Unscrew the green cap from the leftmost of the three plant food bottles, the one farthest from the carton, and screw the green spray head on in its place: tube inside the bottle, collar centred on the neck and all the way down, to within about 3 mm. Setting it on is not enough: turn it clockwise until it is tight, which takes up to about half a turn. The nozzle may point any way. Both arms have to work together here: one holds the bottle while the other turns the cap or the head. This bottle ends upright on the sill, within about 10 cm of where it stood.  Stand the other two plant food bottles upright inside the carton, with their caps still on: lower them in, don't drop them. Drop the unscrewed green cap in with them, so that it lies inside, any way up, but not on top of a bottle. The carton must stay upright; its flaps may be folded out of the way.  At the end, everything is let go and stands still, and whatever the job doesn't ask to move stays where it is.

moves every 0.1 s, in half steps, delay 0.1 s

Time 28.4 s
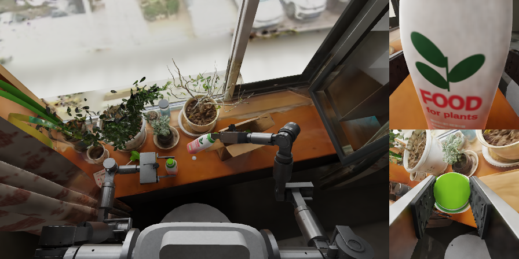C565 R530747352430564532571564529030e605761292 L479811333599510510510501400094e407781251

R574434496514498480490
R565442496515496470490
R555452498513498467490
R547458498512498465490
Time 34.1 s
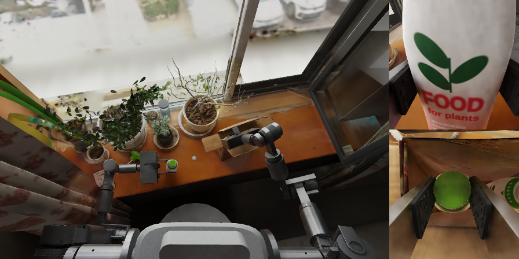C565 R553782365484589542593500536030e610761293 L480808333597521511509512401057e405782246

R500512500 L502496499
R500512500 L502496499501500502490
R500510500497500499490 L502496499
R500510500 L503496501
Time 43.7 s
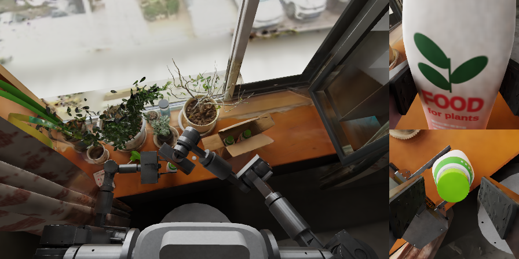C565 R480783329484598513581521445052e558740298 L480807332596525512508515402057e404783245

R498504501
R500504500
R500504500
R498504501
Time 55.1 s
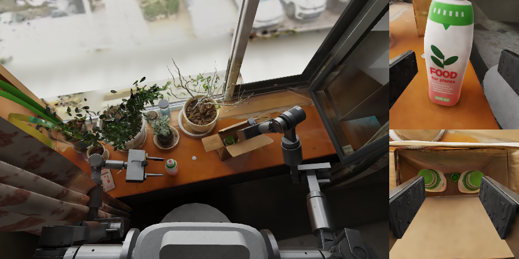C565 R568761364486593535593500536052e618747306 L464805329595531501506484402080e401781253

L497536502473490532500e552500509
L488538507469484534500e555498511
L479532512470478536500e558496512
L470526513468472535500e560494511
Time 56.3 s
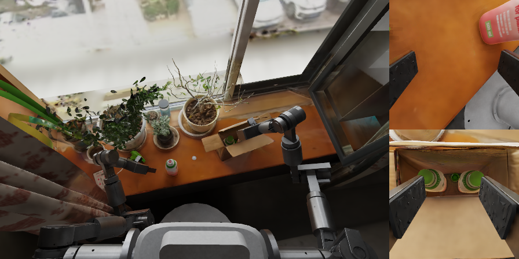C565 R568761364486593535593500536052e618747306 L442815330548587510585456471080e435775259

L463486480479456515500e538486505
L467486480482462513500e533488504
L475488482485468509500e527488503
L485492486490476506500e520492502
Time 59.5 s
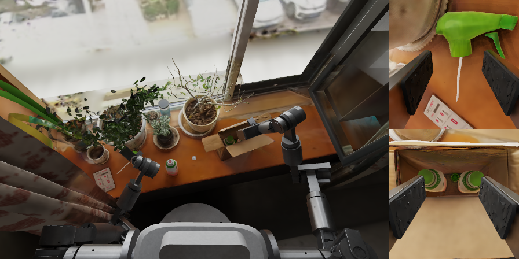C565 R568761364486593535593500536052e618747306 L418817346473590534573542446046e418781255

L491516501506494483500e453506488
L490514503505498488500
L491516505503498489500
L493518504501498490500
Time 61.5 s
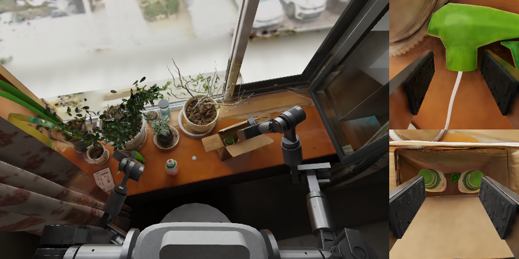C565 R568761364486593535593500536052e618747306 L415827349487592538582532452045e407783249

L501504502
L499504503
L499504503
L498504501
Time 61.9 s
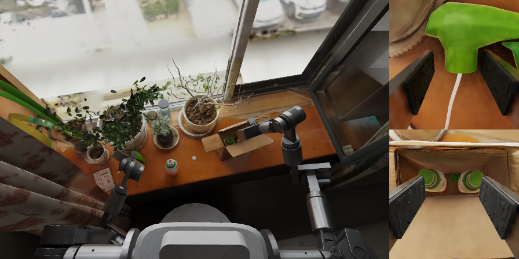C565 R568761364486593535593500536052e618747306 L415828349487592538582532452045e407783249

L498504501
L499504503
hold
hold
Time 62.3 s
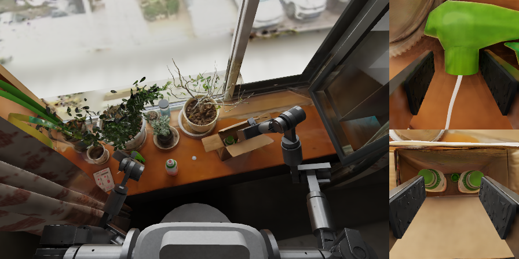C565 R568761364486593535593500536052e618747306 L415829349487592538582532452045e406783249

hold
hold
L500500500499500498460
L500500500499500498460
L500500500500500500469
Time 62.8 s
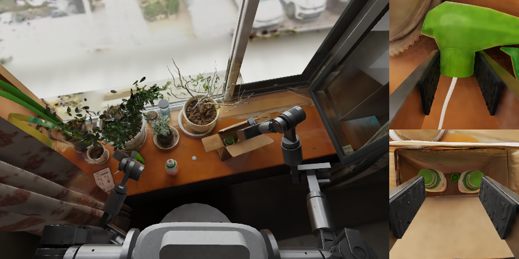C565 R568761364486593535593500536052e618747306 L415829349487592537582531452031e406783249

L500500500500500500469
L500500500500500500469
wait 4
L503482494498500497490
L504464486497498495490
L512460477492496482490
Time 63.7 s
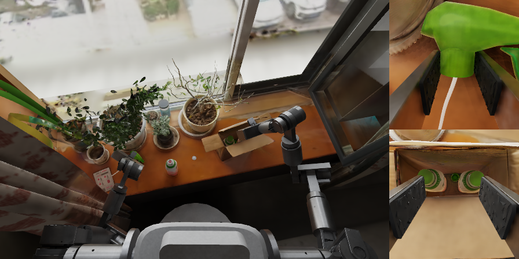C565 R568761364486593535593500536052e618747306 L414825348488592536583529453031e407782250

L518464468487494470490
L519466470487494466490
L521466473484498465490
L523464477485502467490
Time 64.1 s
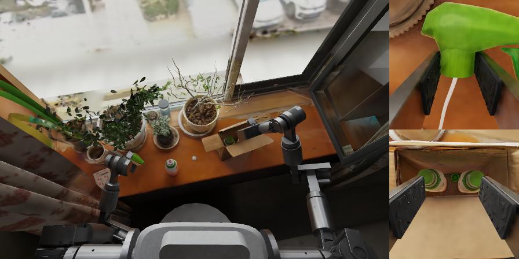C565 R568761364486593535593500536052e618747306 L419818341510596526589503454031e408781254

L524462481487504466490
L528460484489506465490
L529456485493508465490
L531454489497510464490
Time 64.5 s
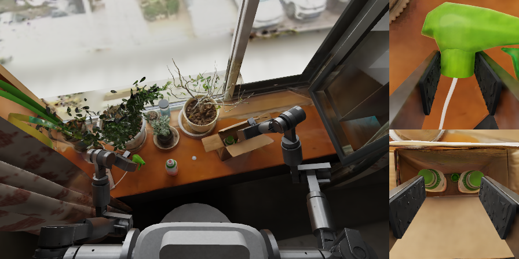C565 R568761364486593535593500536052e618747306 L424811337533593517585479452031e408779260

L533452490500512465490
L536446490503514466490
L535444493508516467490
L538442494512516470490
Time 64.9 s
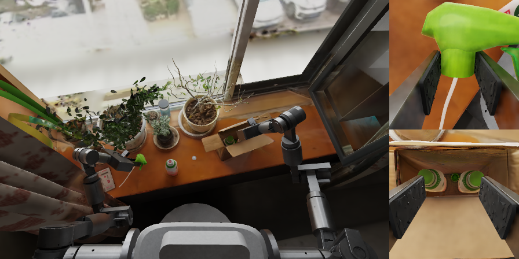C565 R568761364486593535593500536052e618747306 L431800335557581514572459444031e408778264

L540438493514516469490
L541436494515516470490
L542434496519516473490
L545430497520516472490
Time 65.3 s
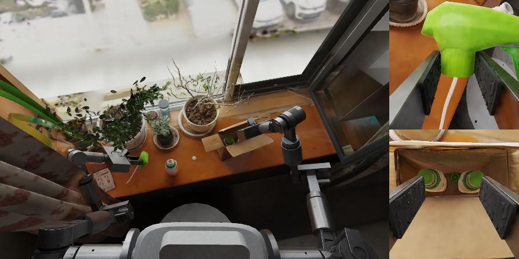C565 R568761364486593535593500536052e618747306 L441785334577562514552452429031e410777266

L546426496519516473490
L551420496519518473490
L554416496521518473490
L555414495521516473490
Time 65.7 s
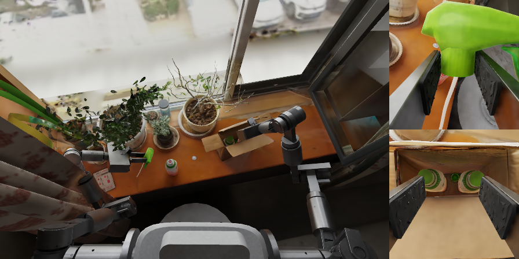C565 R568761364486593535593500536052e618747306 L451768333590543511532455417031e414775270

L558410496519516473490
L558412496520516472490
L556416497520514472490e516496507
L554424496519512470490e511500496
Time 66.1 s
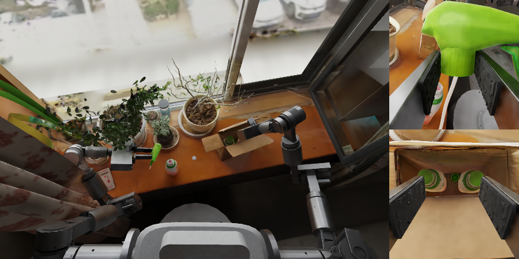C565 R568761364486593535593500536052e618747306 L462752332597525506516462409031e420773273

L551432496519510470490
L551438496517510469490
L549442497516510468490e515502491
L528468500509506481490e494506490
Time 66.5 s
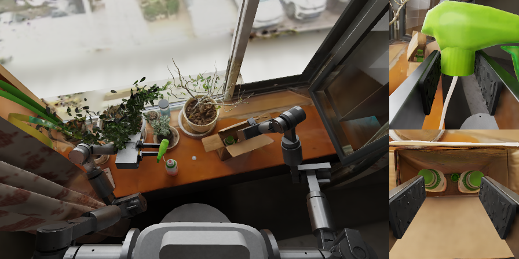C565 R568761364486593535593500536052e618747306 L474735332600498499499475403031e425773272

L506494499
hold
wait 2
R493500500501490497500 L500508500
R486500496501480495500 L500514500
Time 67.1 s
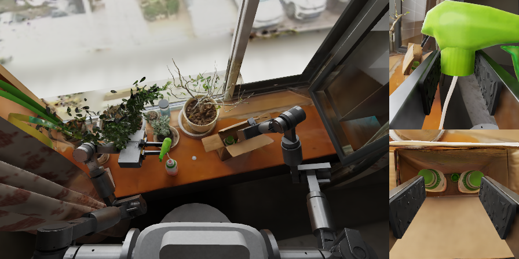C565 R568761364486593535593500537052e618747307 L475735331600496498497476403031e424773271

R483498494503472494500 L499522503499498503490e467514480
R477498493502466492500 L499528503e459518473
R485498495501480495500e481502500 L497520499
R486498496501480495500e478506499 L500518500500498500490
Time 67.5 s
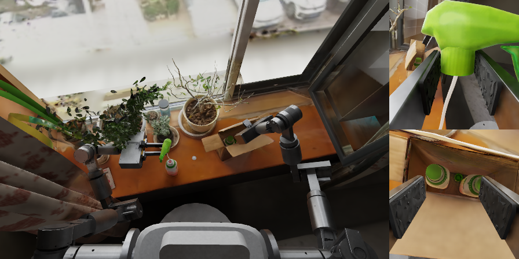C565 R564761363484593533583495555052e618746307 L475740332600498499499476403031e419775268

R480500493503468494500 L501524502
R485498495502478496500 L500518500e468510482
R485498495501480495500 L501518502499498498490e462512478
R478498494504468491500e484498505 L498528501
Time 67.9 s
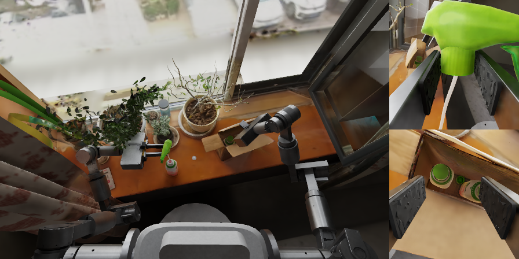C565 R561761361482593532572490569052e615746308 L475743332600497501500476403031e416777265

R486498496503478494500e481504500 L498520501
R485500495501480495500 L498516501502498499490
R480500493503468494500 L501524502e480508482
R485500495501478495500 L501518502e475506485
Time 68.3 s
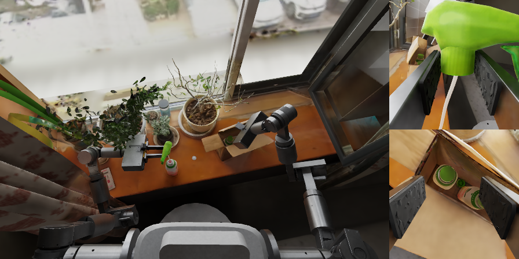C565 R557761360480594530553485584052e612745308 L475748333600496502501477403031e414778262

R485498495501480495500e482498501 L498520501
R478496494503468494500e478498502 L500526500502498499490
R484498496501478495500 L500518500
R485498495501480495500 L500516500
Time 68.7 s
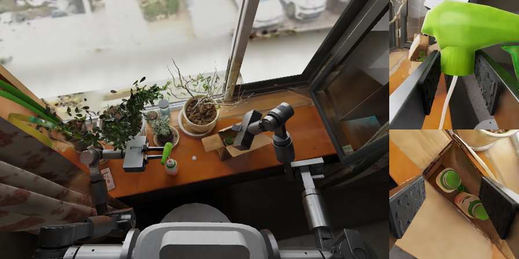C565 R554761359480594528538482591052e611744309 L475753332600496502502477403031e411779259

R480498493503470494500 L500524500502498499490e484506484
R486500496501478495500 L500516500e479504484
R486498496501478495500e477502500 L499518498502498499490
R480498493503468494500e471502498 L499524498
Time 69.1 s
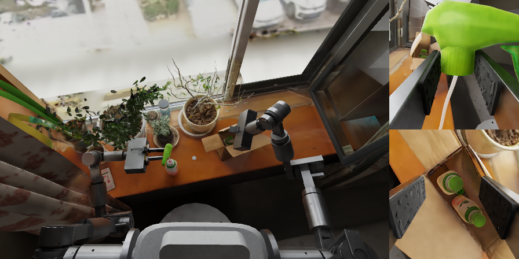C565 R550760358479595525517478596052e609743310 L475756333600495504503479402031e409780256

R484498496502480496500 L499518498
R485498495503480494500 L502518499502498499490
R480498493504468491500 L503526501
R486498496501478495500 L500518500501500497490e486502492
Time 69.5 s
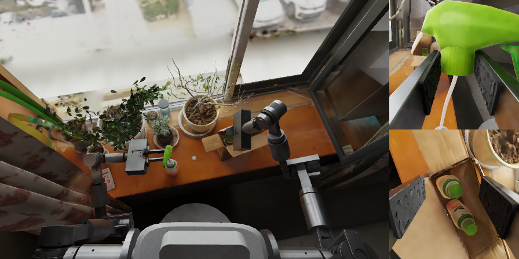C565 R547760357479595523500477597052e606742311 L475760333600495505503480402031e409780255

R486498496501478495500e474500499 L501516502502500496490e486502492
R480498493502468492500e468500498 L504526502503498498490
R483498494502480496500 L503518501
R485498495502480496500 L503516501503498498490
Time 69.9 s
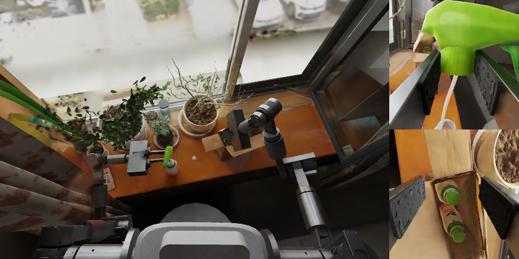C565 R543760356479596520479476595052e602741312 L475765333600493506504482402031e408781253

R480498493502470492500 L503522501505498497490
R486498496503478494500e477498500 L502516499e490502494
R486498496502480496500e475502496 L502516499504500495490e487502494
R482500492501476495500 L500520500509498495490
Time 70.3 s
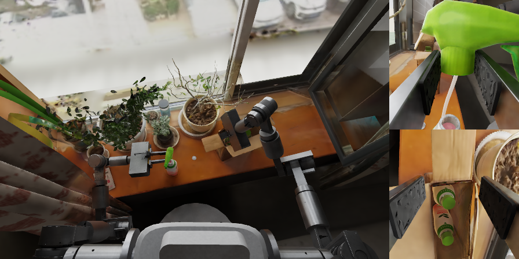C565 R540760355480596518461475589052e599739313 L476769333599490506505486401031e408781252

R484498493501478495500 L500520500505498497490
R485498495501478495500 L501516497504500495490
R486498496503478494500e476498498 L499516498507500496490
R486498496502480496500e471502494 L499514498507498496490
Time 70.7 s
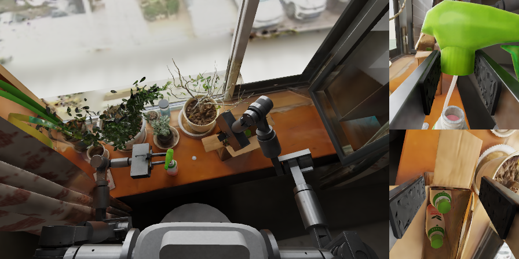C565 R537759354481597517447476581052e597738313 L476773333599487507505490401031e408781251

R489498497501484497500 L499512498505498497490
R491500496501486495500 L501510497505500497490
R491500496502486496500 L501510497505500497490e488500500
R492500498501486497500 L499510498502500496490e487500498
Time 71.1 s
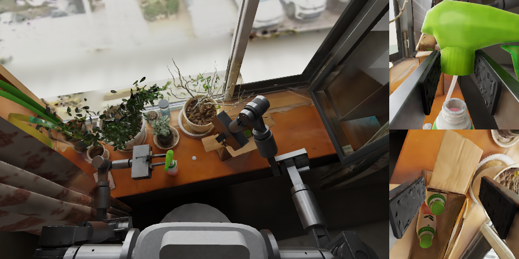C565 R535759353482597515437477574052e593738313 L476775333598484507506494400031e408781251

R492498498501488497500e477502493 L497510499503500498490
R492498498501490497500e473506490 L499508498
R492500498501492497500 L499506498503500498490
R495500499501492497500 L499506498
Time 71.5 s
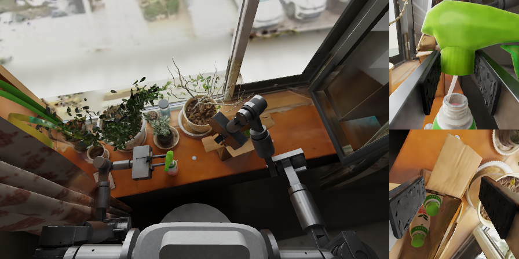C565 R533759352483597514429478567052e590738312 L476777332598482507506497400031e407781251

R496500498502494499500 L500506500
R496500498502494499500 L500504500502500499490
R496500500499494498500e483502494 L500504500
R495500499499494498500e480504493 L500504500
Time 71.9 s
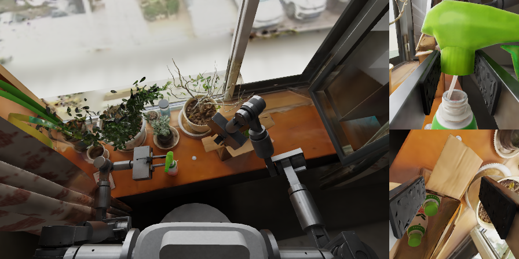C565 R532759352484598514426478563052e589737312 L476778332598481506506497400031e407781252

R495500499500494500500 L500504500501500497490
R496500498502494499500 L501506497
R496500498501494497500 L501504497e489500497
R497500499501494497500 L500504500502500499490e487500498
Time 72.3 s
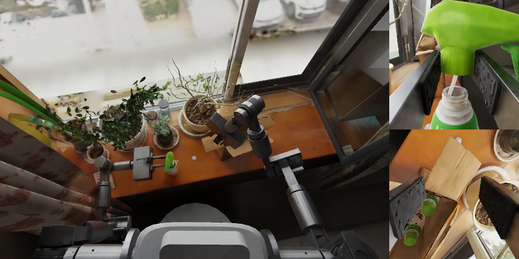C565 R532759352484598514423479560052e587737312 L475779332598480507506498400031e406781252

R497500499502494499500 L500506500
R495498499500494500500e484504493 L500504500
R495500499499494498500e482502492 L499504498502500499490
R495500499501494497500 L499504498
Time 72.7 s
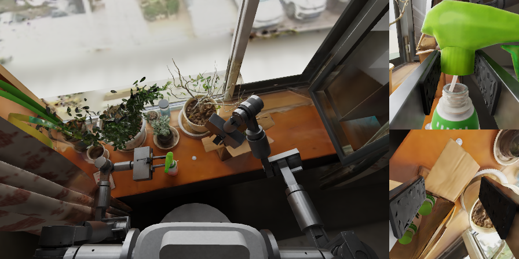C565 R531758352484598514420479556052e586737312 L475780332598480507506499400031e405781252

hold
hold
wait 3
L500502500
L499504503
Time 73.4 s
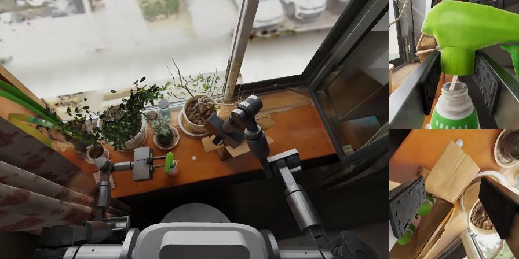C565 R530758352485598513419480555052e585737311 L475781332598479506506499400031e405781252

L499506503
L499506503
L498504501
L498504501
